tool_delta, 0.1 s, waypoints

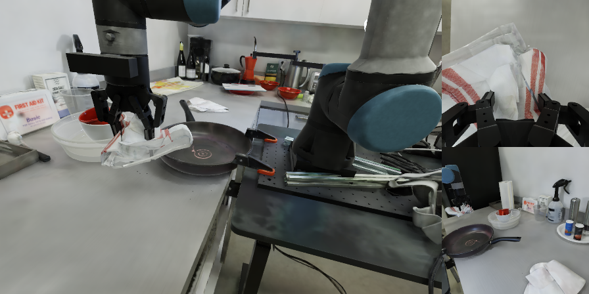R -159 194 396, 1 100 0, -99 1 10, 50. Camera 351, 4 46 89, 100 -9 0

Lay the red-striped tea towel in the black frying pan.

R406469460499500496461
